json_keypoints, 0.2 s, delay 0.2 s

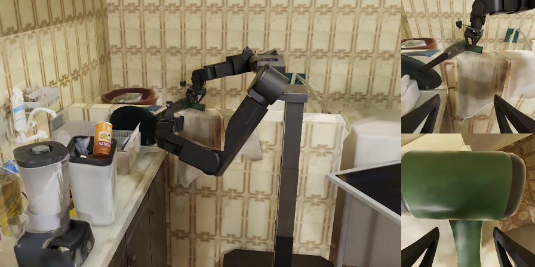R 397 -430 239, 18 -7 -98, -36 -93 0, 70. L 424 -45 269, -2 -100 -7, -100 2 0, 71. Camera 15 1776 880, 15 -93 -34, -99 -15 0
{"right": {"points": [375.0, -422.3, 356.7, 413.1, -388.2, 239.2, 380.7, -472.2, 238.8]}, "left": {"points": [426.7, 75.0, 277.2, 379.2, -43.8, 269.1, 469.8, -45.5, 268.9]}}

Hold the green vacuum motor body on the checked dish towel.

{"right": {"points": [376.9, -423.6, 350.9, 414.6, -389.4, 233.3, 381.4, -472.9, 232.7]}, "left": {"points": [426.6, 75.1, 277.1, 379.2, -43.8, 269.0, 469.7, -45.4, 268.8]}}
